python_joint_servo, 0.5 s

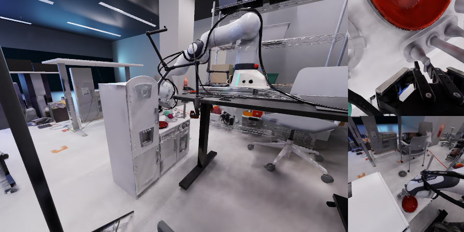R joints 5 96 12 -57 35 174 -12, 717 149 59, 36 28 -89, 30 87 39, 21. Camera -240 977 434, 62 -73 -29, -77 -64 0
arm.servo_j([0.080, 1.671, 0.214, -0.993, 0.616, 3.040, -0.210])
arm.gripper.move(0.021)

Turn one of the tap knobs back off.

arm.servo_j([0.080, 1.664, 0.180, -0.984, 0.717, 2.986, 0.078])
